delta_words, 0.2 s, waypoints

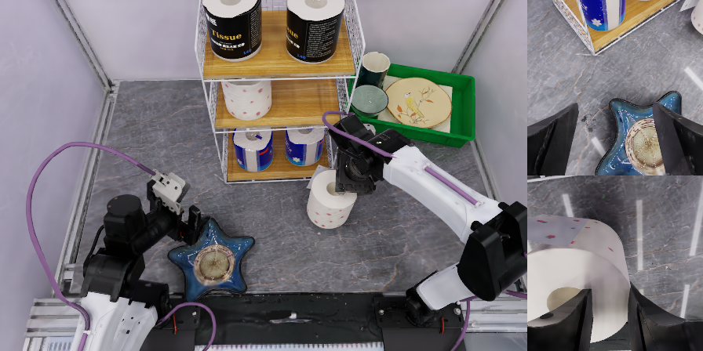R 177 823 419, 0 93 36, 100 3 -7, 31. L -188 772 352, 52 41 75, 82 0 -57, 75. Camera 956, -3 87 49, 100 3 0

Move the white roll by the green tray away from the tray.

R right 5 down 32 away 1 tipaway 2 cw 10 tipright 2 open 13 L right 1 tipright 1 open 1
